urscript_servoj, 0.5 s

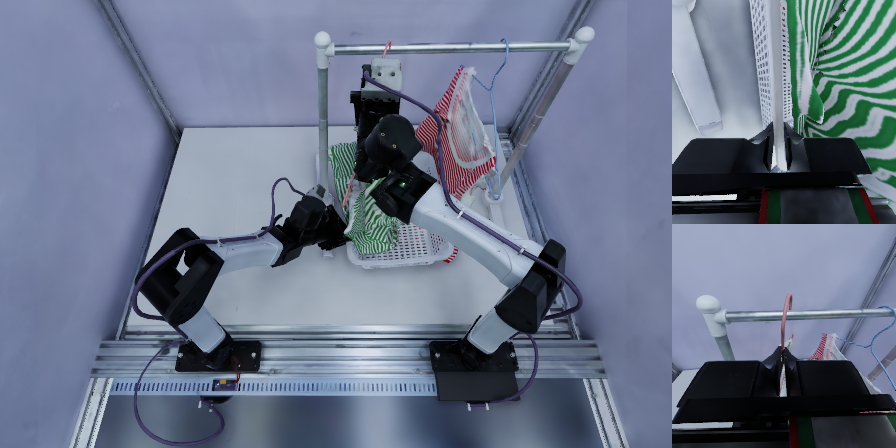R joints 49 92 92 23 54 -22, 393 -67 492, 97 -11 24, -13 -99 5, 4. L joints -42 94 45 13 6 -60, 290 -16 100, 53 -62 -58, 1 -68 73, 14. Camera -175 3 951, 51 2 -86, 0 -100 -2
servoj([0.8534, 1.6128, 1.5972, 0.4047, 0.9390, -0.3799]) # right
rq_move(244) # right
servoj([-0.7274, 1.6419, 0.7910, 0.2285, 0.1123, -1.0433]) # left
rq_move(214) # left

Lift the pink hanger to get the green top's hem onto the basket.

servoj([0.7720, 1.7188, 1.7120, 0.3158, 0.8307, -0.2579]) # right
rq_move(255) # right
servoj([-0.6443, 1.7570, 0.9228, 0.2167, 0.2097, -1.0156]) # left
rq_move(255) # left
